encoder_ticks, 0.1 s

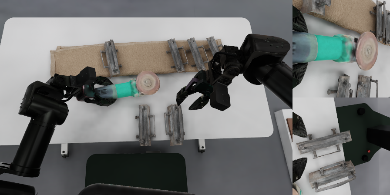R joints -70 -52 85 -79 2 -56 70, 363 -183 108, -29 36 -89, 25 92 29, 44. L joints -13 23 -17 -94 -18 22 -72, 446 92 22, 15 -71 -69, -98 -20 0, 59. Camera 152 -2 858, 31 -5 -95, -1 -100 4
1248,1452,3017,1147,2067,1415,2848,44,1902,2305,1857,978,1844,2301,1228,59

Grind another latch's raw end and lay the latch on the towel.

1257,1482,3009,1190,2069,1357,2868,45,1902,2305,1857,978,1844,2301,1228,18
